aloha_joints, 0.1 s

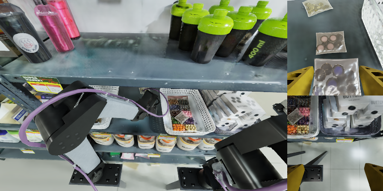R joints -79 68 73 -89 -27 -79, 110 -395 222, 46 0 -89, 2 -100 1, 93. L joints -40 96 44 2 -19 -24, 336 19 42, 67 -14 -73, -17 -99 4, 70. Camera -57 27 584, 67 2 -74, 4 -100 0
[-0.699, 1.683, 0.766, 0.039, -0.327, -0.421, 0.75, -1.374, 1.190, 1.269, -1.548, -0.472, -1.373, 1.00]

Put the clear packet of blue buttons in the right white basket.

[-0.700, 1.685, 0.764, 0.048, -0.330, -0.420, 0.67, -1.374, 1.190, 1.269, -1.548, -0.472, -1.373, 1.00]
